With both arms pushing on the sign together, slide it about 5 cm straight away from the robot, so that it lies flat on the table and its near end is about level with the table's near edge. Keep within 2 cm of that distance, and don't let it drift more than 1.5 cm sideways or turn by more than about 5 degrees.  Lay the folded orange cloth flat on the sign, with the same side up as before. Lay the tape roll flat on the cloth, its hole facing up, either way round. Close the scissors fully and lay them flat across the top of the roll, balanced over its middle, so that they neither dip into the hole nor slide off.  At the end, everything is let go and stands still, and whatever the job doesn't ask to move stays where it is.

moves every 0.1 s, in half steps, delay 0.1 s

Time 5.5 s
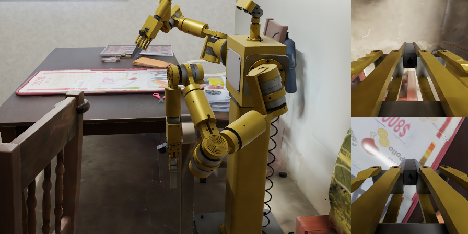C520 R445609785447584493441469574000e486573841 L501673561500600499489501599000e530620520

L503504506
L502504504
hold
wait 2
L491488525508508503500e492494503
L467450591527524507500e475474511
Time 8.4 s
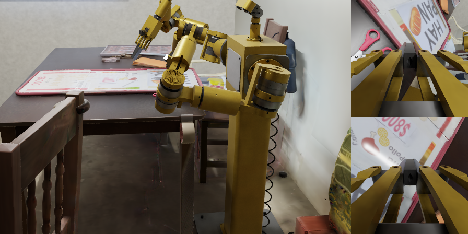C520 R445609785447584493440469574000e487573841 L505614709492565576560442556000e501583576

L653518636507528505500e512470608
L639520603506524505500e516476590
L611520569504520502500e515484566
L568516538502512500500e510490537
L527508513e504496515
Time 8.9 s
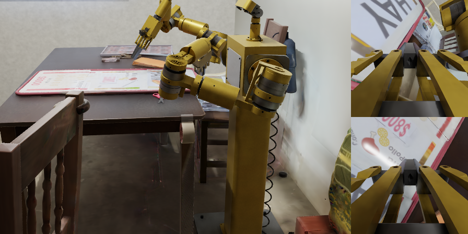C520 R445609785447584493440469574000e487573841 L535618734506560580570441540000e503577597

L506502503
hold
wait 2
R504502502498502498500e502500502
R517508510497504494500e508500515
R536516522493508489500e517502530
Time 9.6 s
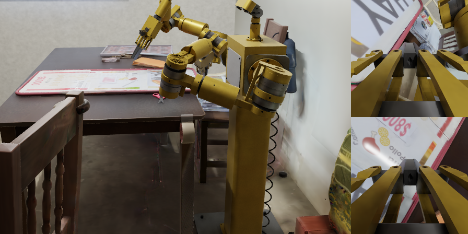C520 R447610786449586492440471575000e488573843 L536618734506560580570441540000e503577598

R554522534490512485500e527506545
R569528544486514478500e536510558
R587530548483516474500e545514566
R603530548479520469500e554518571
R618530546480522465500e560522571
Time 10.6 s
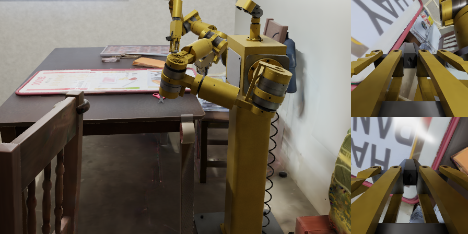C520 R504622802499595468469530590000e513583872 L536618734506560580570441540000e503577598

R620490508478516465500e564544540
R604486506481512470500e555540530
R584486504485510474500e544534521
R560486501488506483500e532526516
R534492500491504491500e521516510
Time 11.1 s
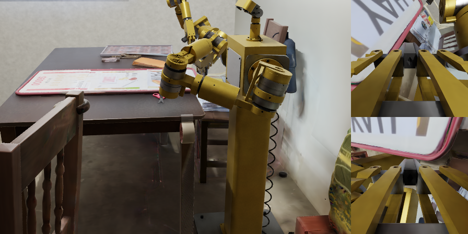C520 R530619804520587454489549587000e526591879 L536618734506560580570441540000e503577598

R512498499e511508505
hold
hold
hold
hold
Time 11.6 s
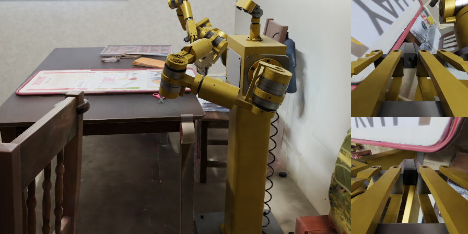C520 R532618804520585452491551586000e528594880 L536618734506560580570441540000e503577598

R502510500 L504510500
R504518500 L506518501
R506522501 L508522499
R508524501 L508522499
R508524503 L506522501
R506522503 L506522501
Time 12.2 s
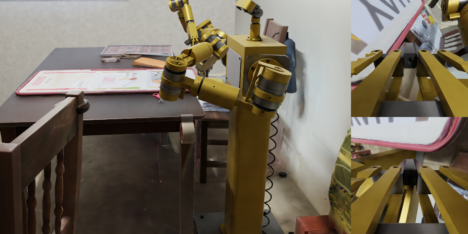C520 R533624804520585452490551586000e532597881 L537623734505560580570441540000e503580599

R504522500 L504524500
R504514500e508506503 L504514500e498510502
R504514500 L502514500
R498518500 L494516499
R494520499 L488516497
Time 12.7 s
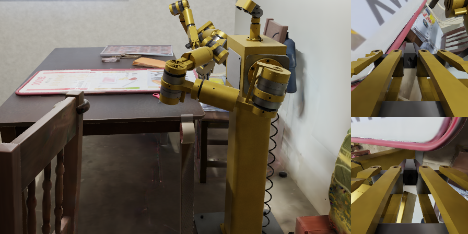C520 R534628804520585452491551586000e535600882 L538627734506560580570441540000e502583599

R486512498 L482508496
R480504498 L478502497
R478502497 L476500497
R478500497 L474500497
R478500497 L474502497
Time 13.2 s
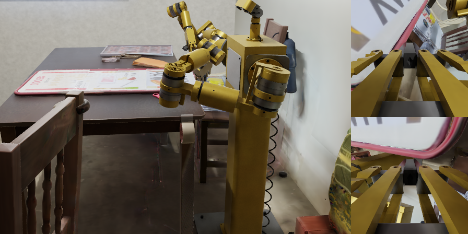C520 R529630803520585452491551586000e535600882 L534628734507560580571441539000e501584597

R478500497 L474502497
R478500497 L474502497
R478500497 L474502497
R476500497 L474502495
R476500497 L474502495e497516494
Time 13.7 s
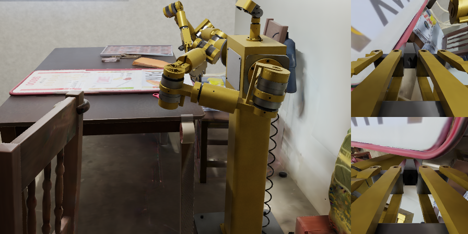C520 R523630803520585452491551586000e533598882 L528627733506560580571441539000e501585595

R478500497 L474502497e496516496
R478500497 L476502497
R494494499502500500514 L490496499500500500514
R510488501502500500505 L508488501500498500505
R510482501500498500507 L510482501500500500508
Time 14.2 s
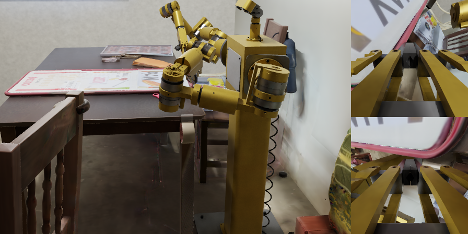C520 R520629802520585452492550586006e530596881 L525627733506560580570440540005e501586593

R506478501 L506480499
R502478500500500500512 L502478500500500500515
R500478500500500500511 L502476500500500502512
R498476500500500500517 L500476502500500502518
R498476500500498502511 L500476502500500500512
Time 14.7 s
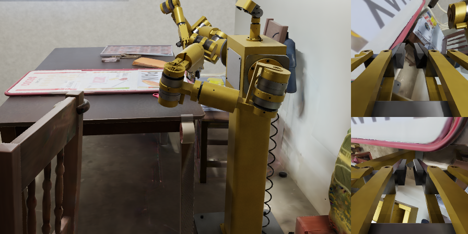C520 R521623802521585452491550586017e527594880 L526622733506560579570441540021e501582594

R500478500500498502516 L500476500500500500518
R500478500500500500511 L500476500500500500512
R498486500500500500507 L500486500500500500508
R498496498 L500494500
hold
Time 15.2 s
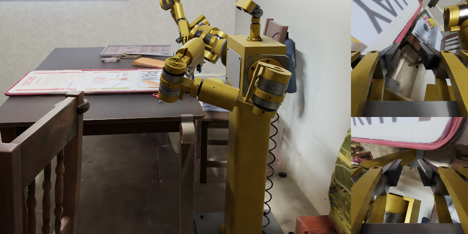C520 R521619802521585452491550586032e525591879 L526618732506561579570441540039e502580594

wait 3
L487498494500498500500e499502494
L451494472498492500500e495506475
L406490441494484497500e491512453
L372488405493480495500e490518428
L356488371491478491500e492526409
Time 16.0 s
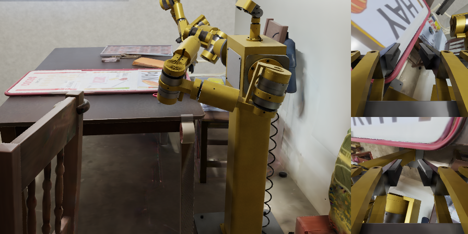C520 R521619802521585453491550586032e525591879 L509617721500564577566443548039e501582585

L356492334489478487500e496530395
L375496306488482484500e505534386
L404498288490486481500e514538381
L439498280494492479500e524542376
L473500279498498480500e536542379
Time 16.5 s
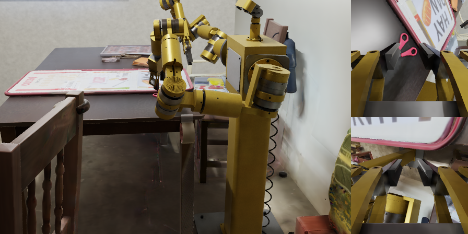C520 R521619802521585453491550586032e525591879 L483617670501573569552441562039e503590558

L502496289502504482500e543540386
L522494307506508487500e548536399
L533492333509508491500e548532413
L538492363509508493500e544528431
L532492399507508495500e534518452
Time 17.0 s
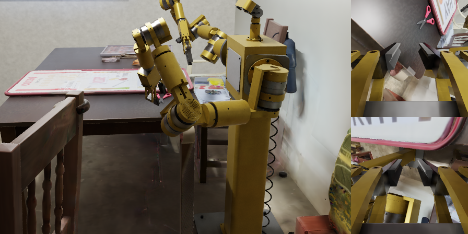C520 R521619802521585453491550586032e525591879 L490616623515569571551433555039e513598535

L519494442504504498500e521510472
L506498479e510506487
L502500496
hold
hold
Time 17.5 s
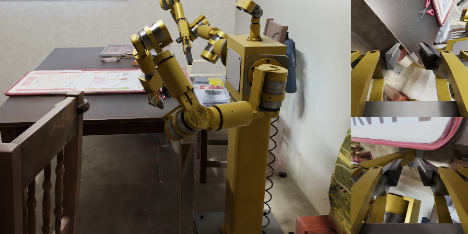C520 R521619802521585453491550586032e525591879 L493615616517568572551432552039e515602532

hold
L500522498495496487500e493508509
L507576495483488454500e478530534
L525634495467480420500e465554560
L551658494454480406500e463570576
L567642494454486414500e471570575
L555592498468492442500e484552553
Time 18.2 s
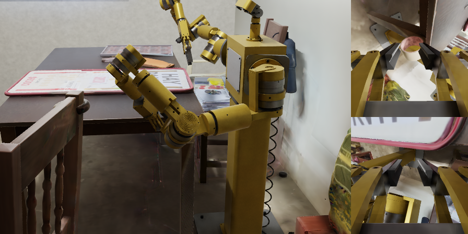C520 R521619802521585453491550586032e525591879 L501645613550566556495437578039e510611541

L526538503489498477500e495526524
L506508501
hold
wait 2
R488504501506500505500e491490495
R451510504520500514500e466462480
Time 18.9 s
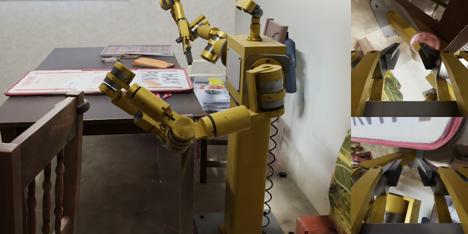C520 R520620802520586453490549587032e522587877 L504650613557563553488443581039e509616546

R410508510537500528500e444424461
R381494519550504540500e444390445
R372472528553508546500e461372439
R388454531547510546500e484382444
R429458524533508532500e499418460
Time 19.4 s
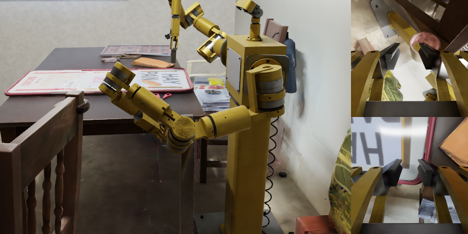C520 R491617808486599492488507599032e514569868 L504650613557563553488443581039e509616546

R473478511515504514500e502464482
R494494501
R500498500
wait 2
R500500502500498500500e502502502
R499502506502494500500e506500505
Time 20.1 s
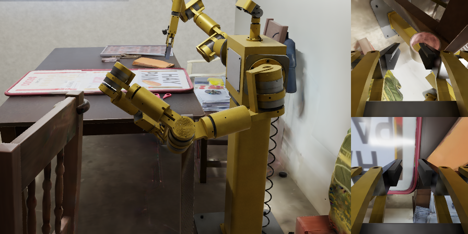C520 R488614809480598498488500599032e514561864 L504650613557563553488443581039e509616546

R501502512504486500500e509500507
R500502520508480501500e515498510
R499504524510478501500e519496510
R501504528510474501500e523498513
R500504532512468499500e526498515
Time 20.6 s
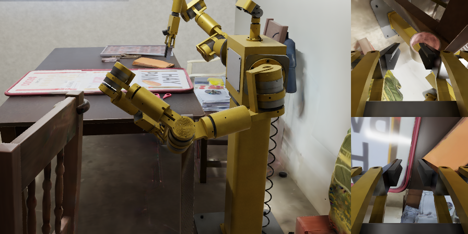C520 R488615815480598502469492595032e518560866 L504650613557563553488443581039e509616546

R500506536512466499500e528498515
R502506538512466499500e530502518
R501506540512466499500e530502518
R501508540512466497500e532502518
R504508539512466497500e532502516
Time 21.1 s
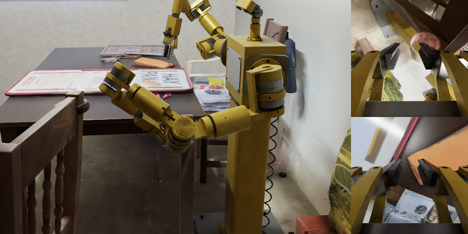C520 R488618825481598507439482577032e525561870 L504650613557563553488443581039e509616546

R504508537510468497500e530504516
R504508535508470497500e528508515
R504508533506474497500e524508515
R503506529506478497500e523506513
R501506522504482498500e517504508
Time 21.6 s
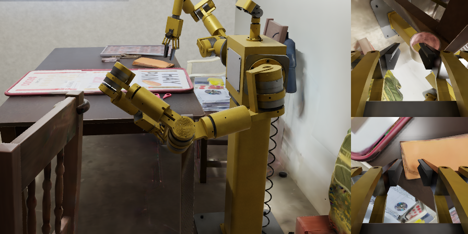C520 R490620834482598510419479556032e531562873 L504650613557563553488443581039e509616546

R502504516504486498500e513504508
R501502508502492498500e508502503
Re504502502
hold
hold
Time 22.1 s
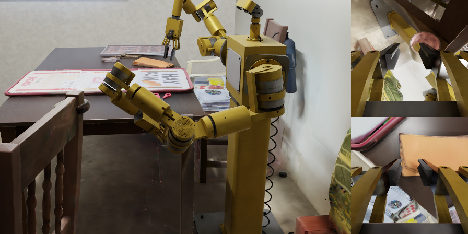C520 R490620836482598511416479550032e533563875 L504650613557563553488443581039e509616546

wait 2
R500508498
R499516494
R499520494500498500500
R501520494
R501520494
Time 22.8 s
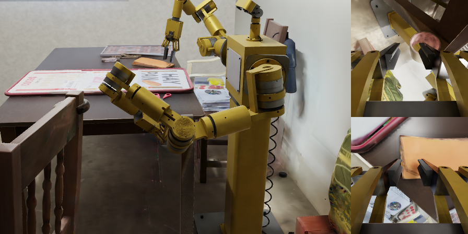C520 R489623834482598510416479549032e533564875 L504650613557563553488443581039e509616546

R500520496
R500522498
R500522500
R500520500e507508507
R502520500e509506505
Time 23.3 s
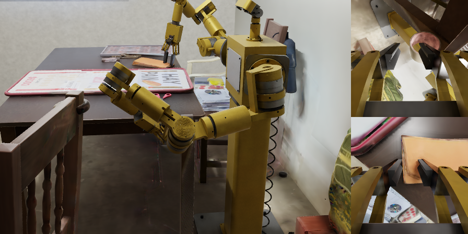C520 R489629834482598510415479549032e533566876 L504650613557563553488443581039e509616546

R502510500500498500489
R502502500500498500489
R502498498500500500479
R502498498500500500486
R502498500500500500482
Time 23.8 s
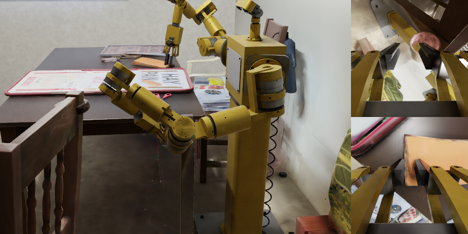C520 R489630834482598510415479549009e534567877 L504650613557563553488443581039e509616546

R502500500500500500491
R500500500500500500492
R500500500500500500492
R500500500500500500492
R500492500
R500482500
R500478500
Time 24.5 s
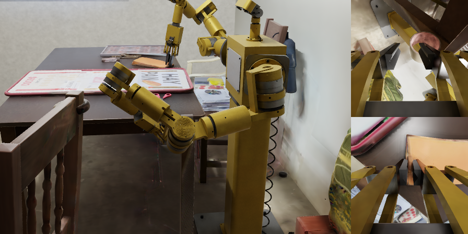C520 R490629834482598510415479549009e534566876 L504650613557563553488443581039e509616546

R500478500
R500478500
R498478500
R498478500
R500480500
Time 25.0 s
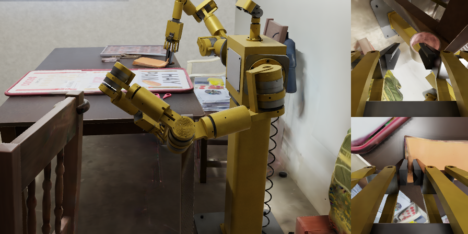C520 R490623834482598510415479549009e534563875 L504650613557563553488443581039e509616546

R500488500
R500496500
hold
hold
R502496498500502498492e500492496
R507482495499510494492e501476488
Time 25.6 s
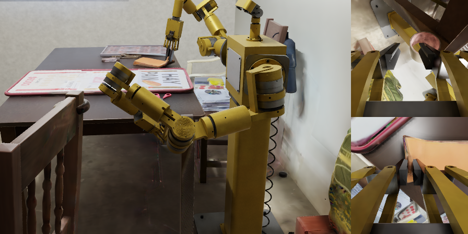C520 R490621833482598510415479549009e534559873 L504650613557563553488443581039e509616546

R513464489497518490492e501454476
R514448482496526485492e502436462
R511434471494532485492e502422448
R505422460493536487492e501416436
R496414449495538491492e499414423
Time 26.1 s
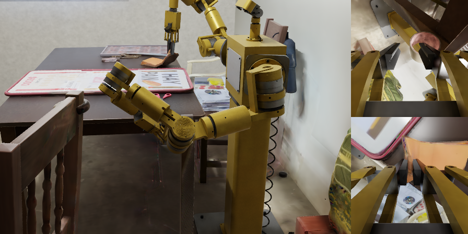C520 R493607826496600506428493569009e535545863 L504650613557563553488443581039e509616546

R487412440494538495492e498418415
R479416435494534499492e496426413
R475422435496530502492e496438415
R477434439498524504492e497450423
R481450452497516506492e499464439
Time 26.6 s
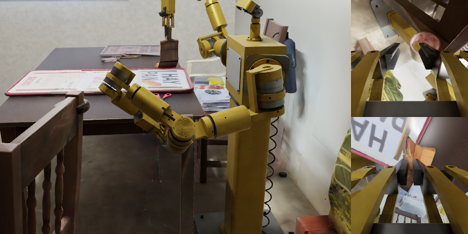C520 R489586810499600500452499588009e534528845 L504650613557563553488443581039e509616546

R487470470500508504492e500480464
R495488489e498492484
hold
hold
hold
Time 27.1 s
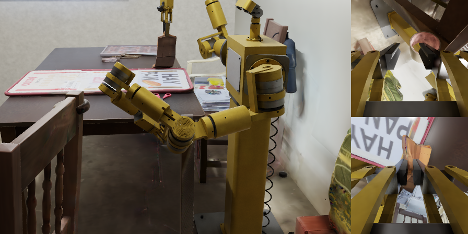C520 R487582806497600500455499589009e534524837 L504650613557563553488443581039e509616546

hold
R493502489500502502492e499498494
R481506460502506504492e493490475
R465512421505508509492e484482448
R457522382507510511492e477478421
R459538348507510511492e471478400
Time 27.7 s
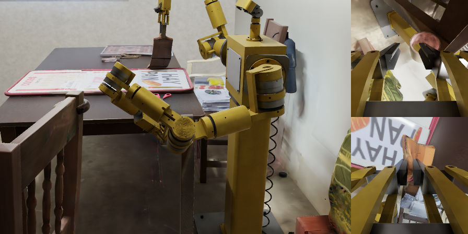C520 R480584791491600502463495593009e531522828 L504650613557563553488443581039e509616546

R470558323505510511492e469482384
R490578308501510506492e470492378
R514596304498508502492e470502374
R538608313498508498492e474510378
R557610335496508496492e481516387
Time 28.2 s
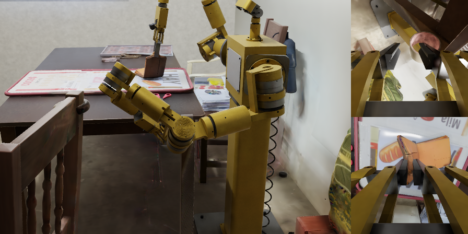C520 R479604742485599501475495597009e524520800 L504650613557563553488443581039e509616546

R564602364497506494492e487520406
R557580404499504492492e490518428
R539550444499502494492e495514455
R516520482e498504484
R504504498
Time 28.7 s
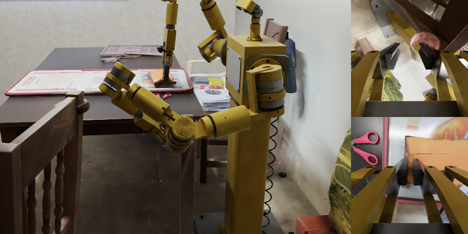C520 R490621720490599499479499598009e522523783 L504650613557563553488443581039e509616546

hold
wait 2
R500506500
R500512500
R500514500
R500514500e467516508
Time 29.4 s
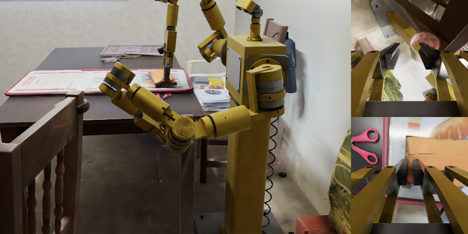C520 R490623719490599499479499598009e521524783 L504650613557563553488443581039e509616546

R500510500500500500516e469514508
R506504497498498498516
R502500500500500500514
hold
hold
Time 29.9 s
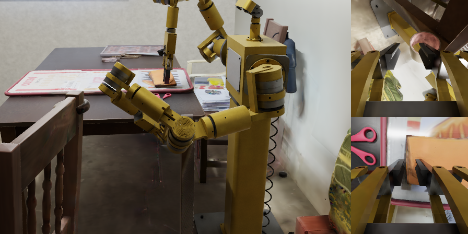C520 R490624720490599499479499598022e517525784 L504650613557563553488443581039e509616546

hold
hold
R500490500500500500514
R500480498500500500514
R498476496500500500523e482510500
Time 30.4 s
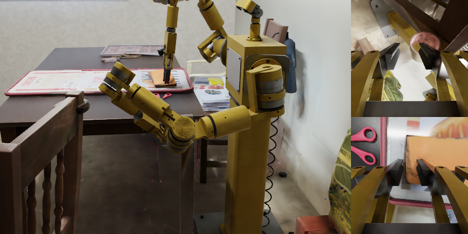C520 R490623720490600499479499598034e517526784 L504650613557563553488443581039e509616546

R500476496500500500516e478514501
R503478494498498498522
R500476498500500500515
R500476500500500500522
R500476498500500500515e492506499
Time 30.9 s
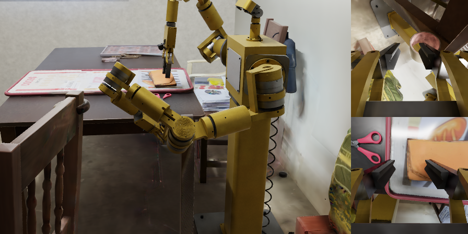C520 R490616719490600500479498598064e515527784 L504650613557563553488443581039e509616546

R500486498500500500510e490506499
R502496496
hold
hold
R495496509500498500500e499498512
R484482532498492502500e496494538
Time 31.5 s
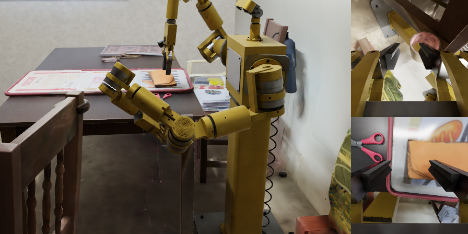C520 R490614719490600499478499598073e514527788 L504650613557563553488443581039e509616546

R471468563496484504500e491490576
R461456592496476504500e492490608
R460450616493470505500e495498632
R463452629491466507500e502508653
R471458634491462509500e508522660
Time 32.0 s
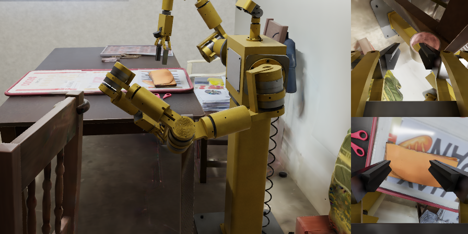C520 R481605744487599493453500588073e514528812 L504650613557563553488443581039e509616546

R477470630491462511500e514538659
R484480621488462513500e519550651
R490490606490466513500e523558633
R494498586490472513500e520558607
R497502562493478509500e517550580
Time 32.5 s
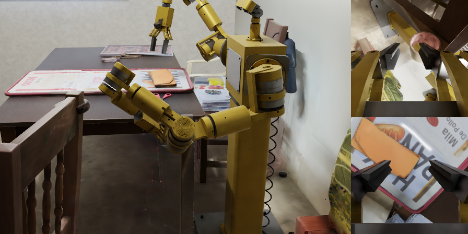C520 R477601774480596482426497567073e517537844 L504650613557563553488443581039e509616546

R500502536495488506500e511532546
R500500514e504514519
hold
hold
hold
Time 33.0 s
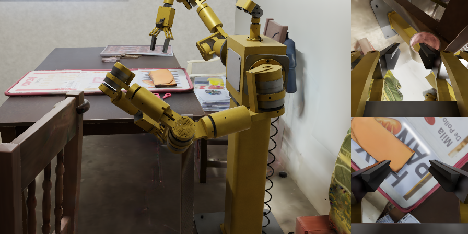C520 R477601778479595478422497563073e519543853 L504650613557563553488443581039e509617546

hold
L507504507
L513510514
L514512516
L515512514
L515512514
L515512514
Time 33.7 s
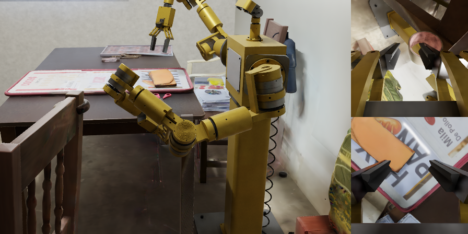C520 R477601778479595478422497563073e519543853 L508653616556563553489443581039e510619546

L515512512
L515514512e507506491
L513516512e507506491
L513516508
L515514510
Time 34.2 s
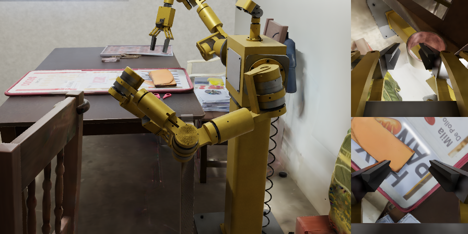C520 R477601778479595478422497563073e519543853 L511656620556563553489442581039e512622544

L515516512
L513516512
L513516512
L509510507498500500461
L504504500498500500461
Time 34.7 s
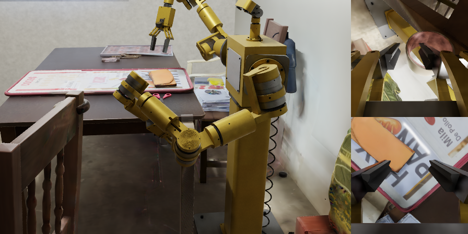C520 R477601778479595478422497563073e519543853 L514659622557563553489443581026e513625544

L500500500500500500474
L500500500502500500487
L500500500502500500487
L500500500500500500487
L501500490
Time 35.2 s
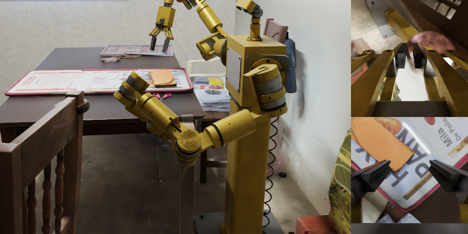C520 R477601778479595478422497563073e519543853 L514659622556564553488443581013e514626543

L502500480
L503500476
L503500476
L503500476
L503500476
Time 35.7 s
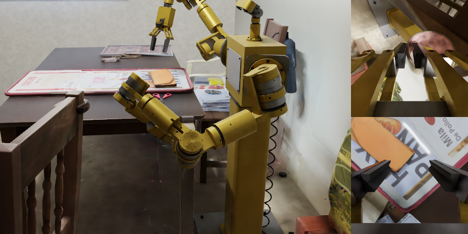C520 R477601778479595478422497563073e519543853 L515659617556564553488443581013e515625541

L500500486
L499500488
L502500484
L502500484
L502500486
